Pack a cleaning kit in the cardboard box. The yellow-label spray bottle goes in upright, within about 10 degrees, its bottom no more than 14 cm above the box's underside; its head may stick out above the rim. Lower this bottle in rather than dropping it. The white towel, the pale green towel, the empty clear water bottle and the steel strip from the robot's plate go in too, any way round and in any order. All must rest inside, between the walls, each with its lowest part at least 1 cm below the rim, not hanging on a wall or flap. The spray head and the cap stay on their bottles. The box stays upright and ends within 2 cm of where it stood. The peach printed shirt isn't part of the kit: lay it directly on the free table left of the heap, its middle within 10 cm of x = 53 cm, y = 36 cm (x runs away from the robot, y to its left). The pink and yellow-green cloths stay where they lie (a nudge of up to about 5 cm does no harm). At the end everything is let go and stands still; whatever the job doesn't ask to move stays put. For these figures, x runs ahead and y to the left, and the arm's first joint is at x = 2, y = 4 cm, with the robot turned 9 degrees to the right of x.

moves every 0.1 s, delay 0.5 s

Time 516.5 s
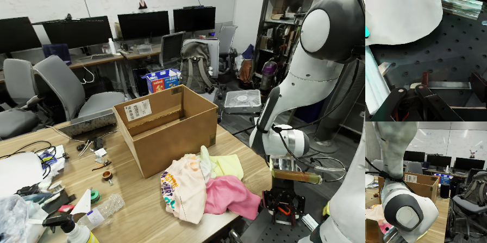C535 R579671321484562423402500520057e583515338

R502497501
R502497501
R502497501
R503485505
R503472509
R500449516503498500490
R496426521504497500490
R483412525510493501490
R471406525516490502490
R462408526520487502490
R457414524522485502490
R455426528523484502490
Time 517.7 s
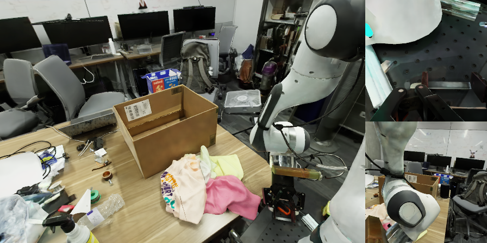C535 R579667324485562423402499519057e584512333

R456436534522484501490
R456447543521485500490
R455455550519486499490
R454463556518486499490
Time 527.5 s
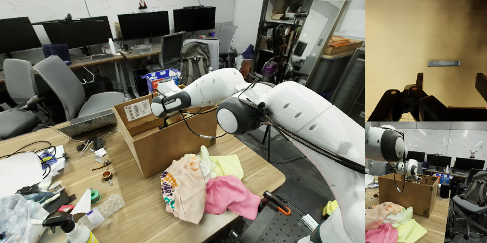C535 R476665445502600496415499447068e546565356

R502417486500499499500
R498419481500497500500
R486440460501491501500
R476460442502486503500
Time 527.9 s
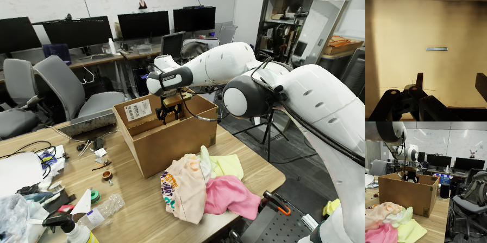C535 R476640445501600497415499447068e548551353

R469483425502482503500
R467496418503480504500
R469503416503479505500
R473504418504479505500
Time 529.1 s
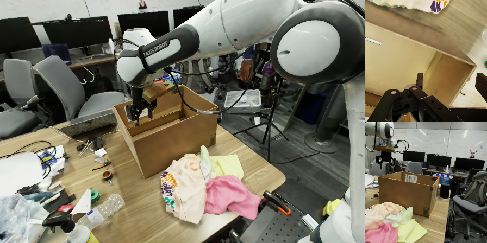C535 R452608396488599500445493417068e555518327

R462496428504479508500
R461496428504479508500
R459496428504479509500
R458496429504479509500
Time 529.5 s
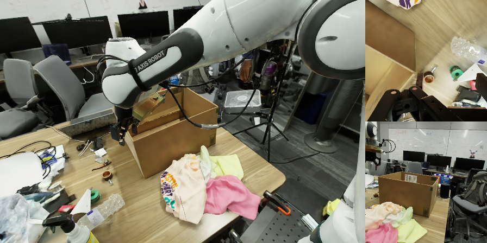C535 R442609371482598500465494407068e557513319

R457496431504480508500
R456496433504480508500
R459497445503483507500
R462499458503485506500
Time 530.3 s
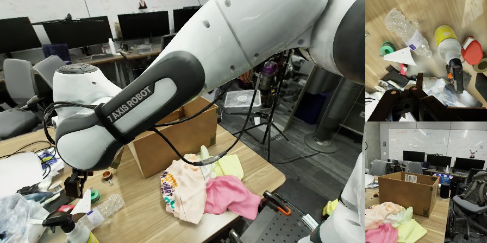C535 R422609322469595494508497400068e554512310

R481496509
R482495509
R483496508
R486496506
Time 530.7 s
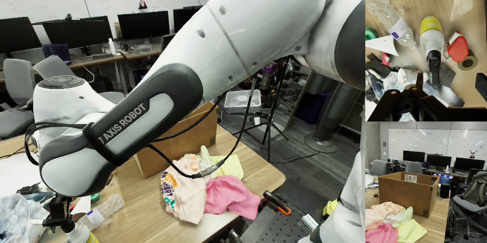C535 R418610312467594493517498402068e552513308

R491496504
R496497502
R500498500
R503498499
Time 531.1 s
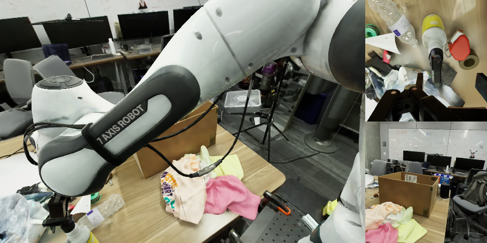C535 R416610313466594493518500402068e551514309

R504499499
R504499499
R504499499
R504499499
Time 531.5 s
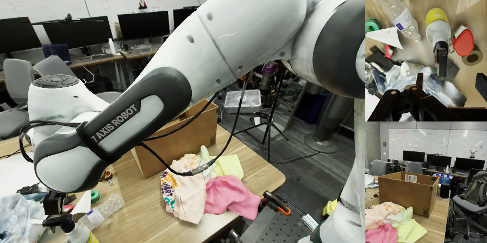C535 R412609315465593493519500402068e549515310

R504499499
R504499499
R504499499
R504499499
R504500500
R504500500
R503501501
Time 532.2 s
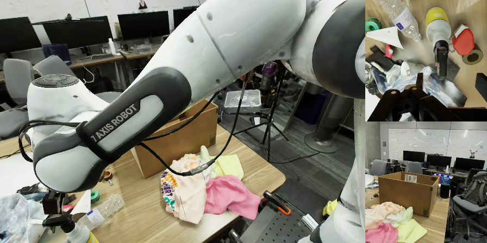C535 R412609315465593493518500402068e549515310

R502501501
hold
hold
hold
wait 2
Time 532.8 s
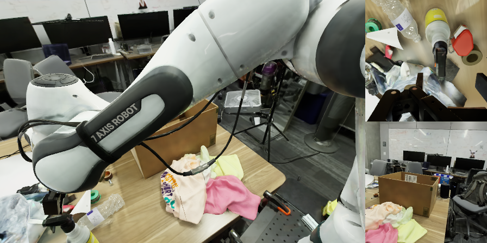C535 R413609315465593494518500402068e549515310

R495512498500497500500
R490524497500495500500
R483542496500493500500
R475556495499491501500
R469559496499492502500
R465556497499494503500
R466544498499496504500
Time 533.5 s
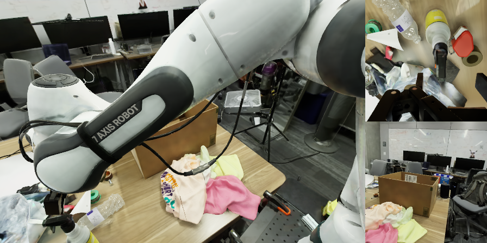C535 R413610315466594494518500402068e549515310

R469532498499497504500
R474519499499498504500
R477512500499498504500
R480507501499499504500
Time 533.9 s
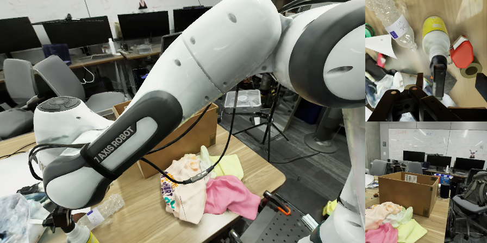C535 R412623313469595492524500403068e543520312

R482506502499499504500
R483506502500499504460
R484506501500499504460
R484505501500499503460
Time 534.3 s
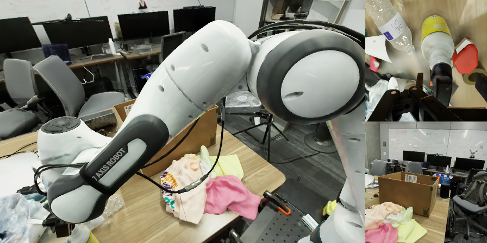C535 R408633312469595491526499403068e537526314

R485504501499499503460
R485504501499499503460
R486504501499499503460
R488505501499499503469
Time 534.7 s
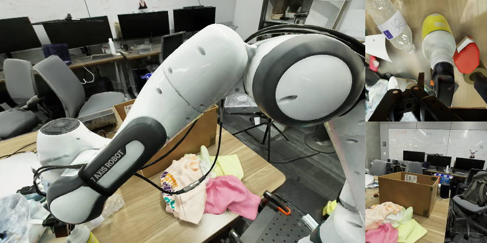C535 R407634312469595491526500403057e536527314

R491505500499499502474
R494505499499499501474
R496506499499499501474
R498506500
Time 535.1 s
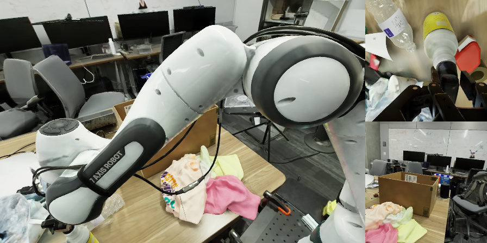C535 R406634312468594491526500403029e536527314

R499506499
R500506499
R500506499
R501506499
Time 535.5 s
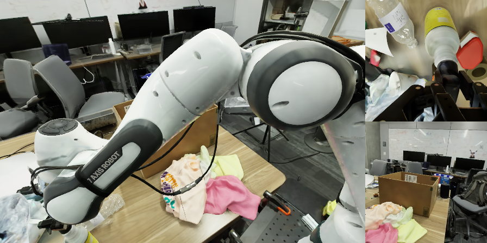C535 R404633312466594491526500403026e535529314

R501506499
R501492499
R501478499
R502452502
R503425505499501500490
R508405518499505499490
R515394530499509499490
R523401546498514499490
R528412558498517499490
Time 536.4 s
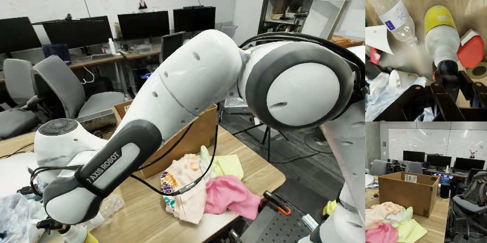C535 R403633313466594491527501404026e536528314

R530425566498520499490
R530434570498522499490
R529436569497522499490
R528436567497522499490
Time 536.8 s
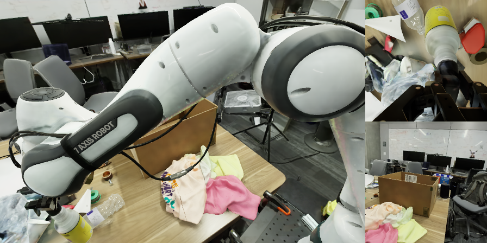C535 R402613319465593494523502403026e539524313

R527434566496522499490
R526433565496522500490
R527435566496523500490
R527437568497523501490
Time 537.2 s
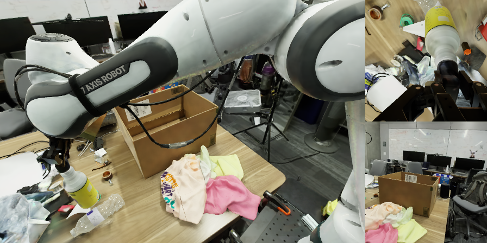C535 R407593341464593501504503400026e547518314

R530446570497525501490
R532454574497526501490
R535468577497527500490
R538479579498527500490
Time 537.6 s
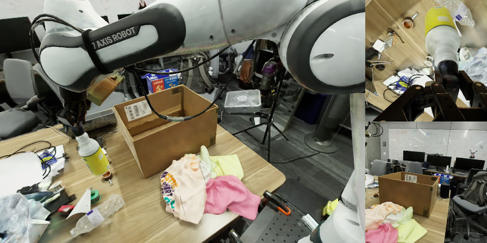C535 R415576366466593509480503402026e550517317

R540486580498528500490
R541489580498528500490
R539496579498528501490
R536502579499527501490
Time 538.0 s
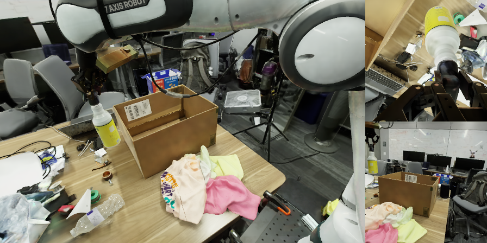C535 R423565386468593516460502408026e551518321

R518525566499521501490
R502546553499515501490
R485563538499509501490
R474571531500505502490
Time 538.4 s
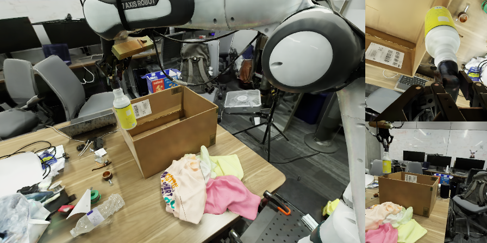C535 R435564411473594523437501423026e550522327

R471572528501503502490
R473571527501503503490
R479561523501503503490
R484551519502503503490
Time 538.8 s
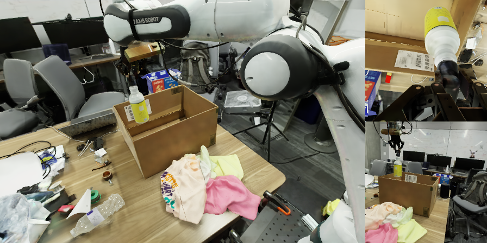C535 R442574430479594527423501436026e547530335

R490542515502503503490
R494536512502503502490
R497533509501503502490
R499533508501503502490
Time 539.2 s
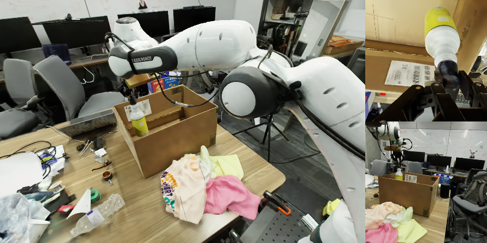C535 R435602437480595526422501437026e540544341

R500525507501503502490
R502517506501503502490
R503506505501503502490
R505501503500503501490
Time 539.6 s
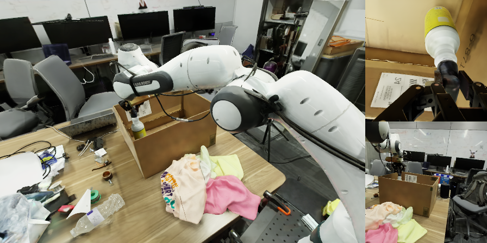C535 R431621439480594526422501437026e536554344

R507503502500503500490
R507504502500503500490
R507505502499503500540
R508505502499503500540
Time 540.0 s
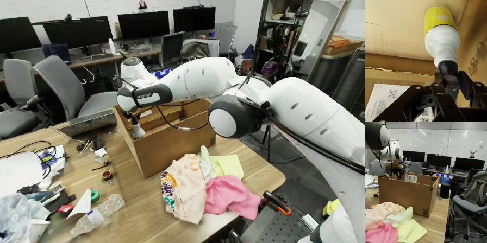C535 R430632441478594527422500437026e535559345

R508505502499503500540
R508503502499503500534
R507501502499503500526
R507499502499503500519
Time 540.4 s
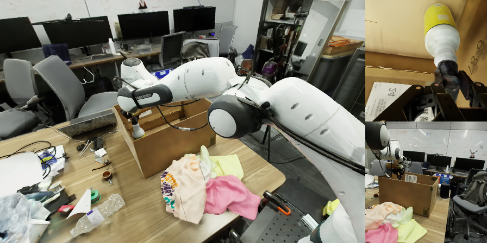C535 R429632441478593528423500437026e535559345

R507499501499503500510
R506499500
R505498499
R504497499
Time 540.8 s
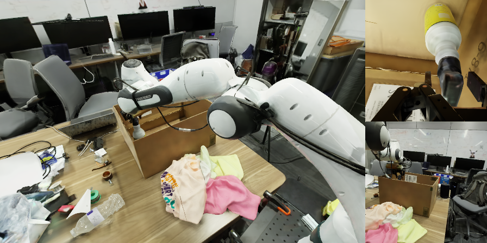C535 R430633441478593528422501437053e535560345

R503496498
R501497498
R500499498
hold
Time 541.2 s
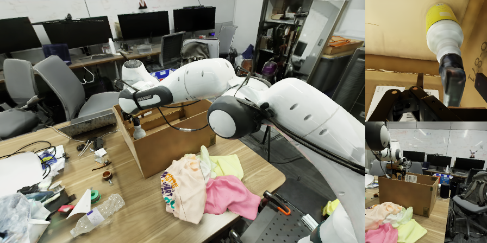C535 R431634442478593528421500439067e535560345

hold
hold
hold
hold
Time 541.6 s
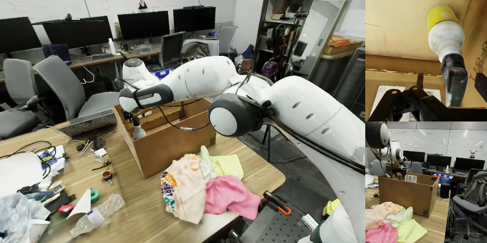C535 R431633442479594528421500439067e536558345

hold
R499487500500500501500
R499474500499500502500
R499449499499499504500
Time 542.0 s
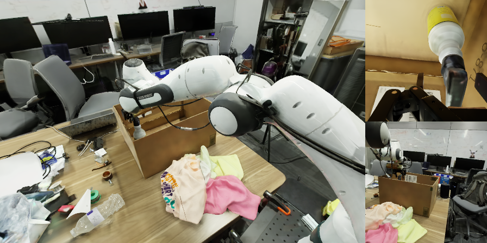C535 R432633441479594528421500439067e536557345

R500429498498498505500
R498426480497490501515
R496431462496481497515
R491456442496473493513
R488480431496468490500
R488499426496465488500
R489508425498464486500
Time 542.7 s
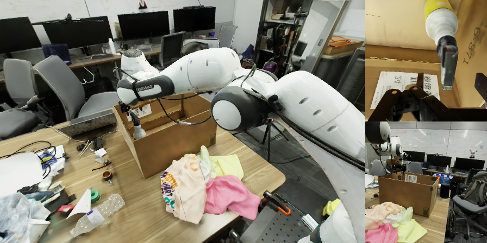C535 R430620442475592529421498439069e537553344

R491511427499463486500
R492512430500463486500
R493515432500463487500
R493519434501463488500
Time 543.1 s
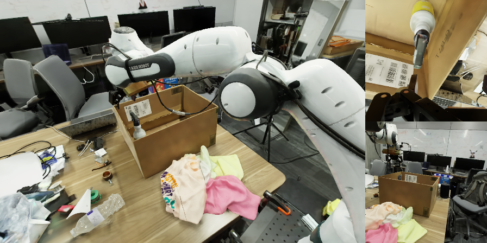C535 R426604427474594521438500422083e539544340

R493528436501463489500
R494535437501462489500
R494544438500462490500
R492551440500462491500
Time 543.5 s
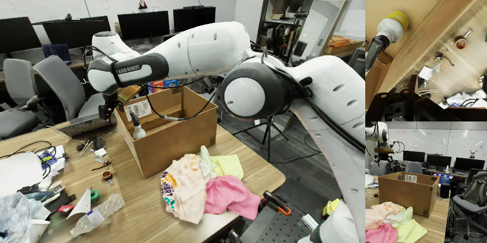C535 R420608405480597511470505405083e537541335

R490557442500463492500
R487561444500463493500
R484562446500464494500
R481562448500464495500
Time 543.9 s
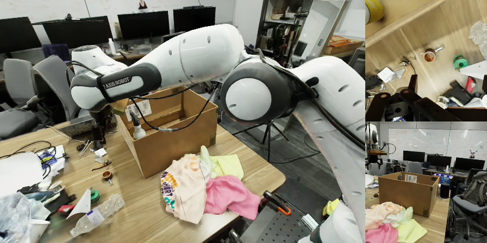C535 R416616383487599505508506400083e534540331

R481552458500469497500
R481543468499474498500
R483525486499484500500
R485512500500491502500
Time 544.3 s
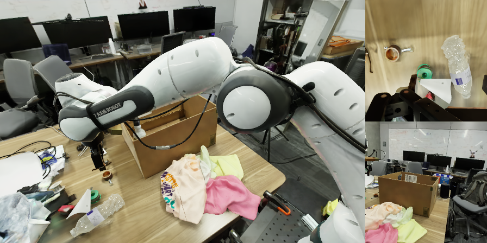C535 R415632363496600501544503410083e530543327

R488504508500496502500
R489500510500498502500
R490500509
R491502508
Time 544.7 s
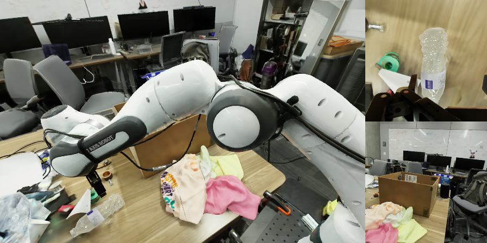C535 R413648347502600500569499427083e525549324

R493503507
R495502505
R497500503
R498498502
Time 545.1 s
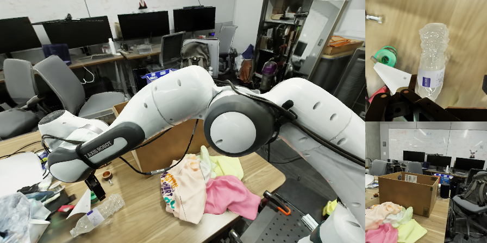C535 R411649346502600500572499431083e524552324

R500497500
R501497499
R502498497
R502499497
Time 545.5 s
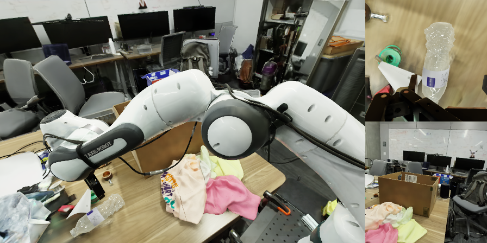C535 R409650348500600500573500431083e523554324

R502500498
R502500499
R502500500
R502500501
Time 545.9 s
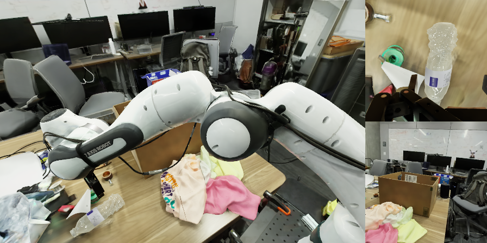C535 R409650348500600500573500431083e523555324

R502500501
R502500501
R502500501
R502500501
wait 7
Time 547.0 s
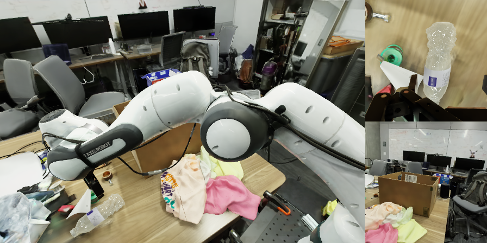C535 R409650348500600500573500431083e523555324

hold
R500498499
R500510500
R500522500500501501500
R500541500500502501500
R497557501500503502500
R494563501
R492565501
R490557500
R488549500
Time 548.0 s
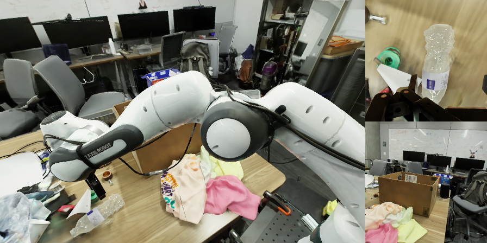C535 R410652348502600500572499431083e523555324

R486537501501500503500
R484527502502499503500
R483519503502499503500
R483515503503499503500
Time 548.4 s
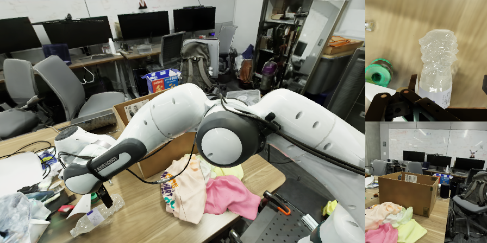C535 R413668348503600499571497429083e521561325

R484513503503499503500
R485512503503499503500
R486511503502499503460
R486510503502499503460
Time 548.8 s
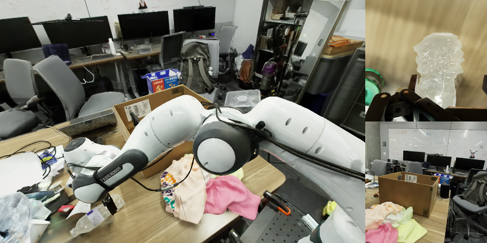C535 R414678347503600498570496429083e520566326

R487509504502499503460
R487509503502499503460
R487508503502499503460
R488508503502499503460
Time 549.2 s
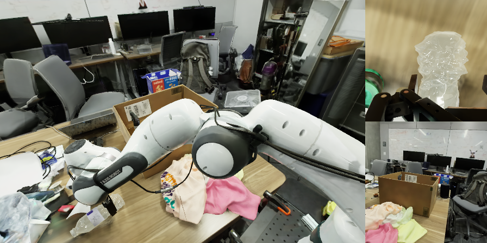C535 R413680347503600498570497429080e520569325

R490508503502499502460
R493508502501499502460
R495508502
R497508502
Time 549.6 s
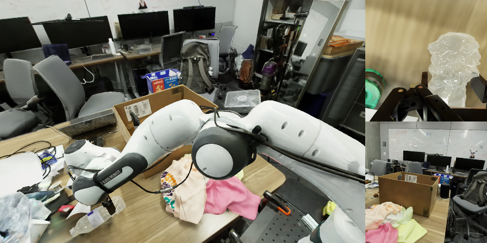C535 R412680347502600498570497429057e519569325

R498508502
R498508502
R498508502
R498508502
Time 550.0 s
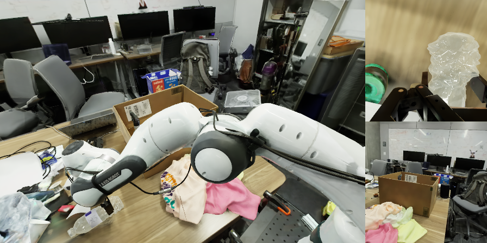C535 R410680348501600499571499429057e519571324

R502495501
R505481500
R513456498
R521431496
R527407502501501500490
R531393506500503501490
R531392516500505502490
R531398524500507502490
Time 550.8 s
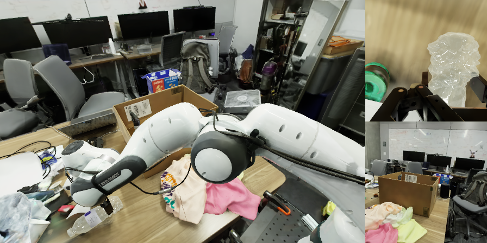C535 R409679347500600499571500429057e519569324

R526407534500508503490
R520415540500509504490
R514419543499510505490
R509421544499510506490
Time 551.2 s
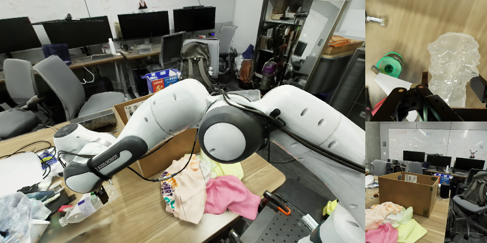C535 R409658350496600502571505429057e524555325

R508422547499510506490
R509423550499509506490
R521431555499508504490
R532439560498506502490
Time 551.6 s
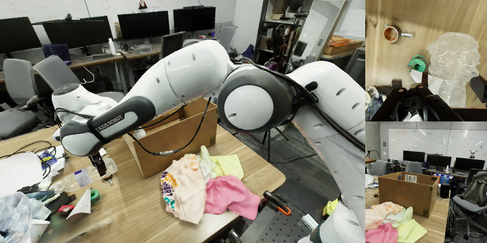C535 R412632363490599507565512425057e531541327

R548454562497504499490
R559466562496502497490
R567478559495500495490
R571484556494499494490
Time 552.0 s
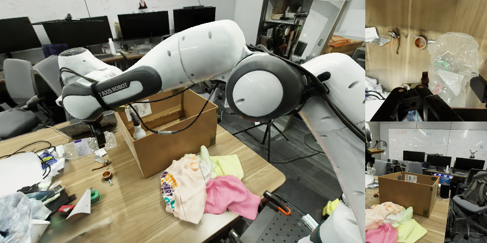C535 R413608382482598511554519418057e537537330

R573486553494499493490
R573486551494499493490
R572487550494498493490
R570489550494498494490
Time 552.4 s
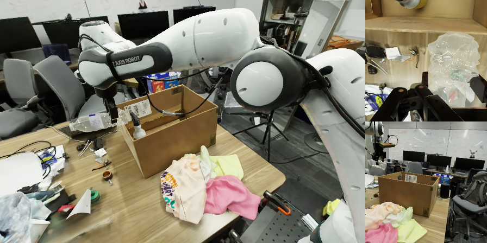C535 R425599401483598512550519416057e541536335

R560509542493498494490
R549530535492498494490
R528554518491498495490
R512570505491498496490
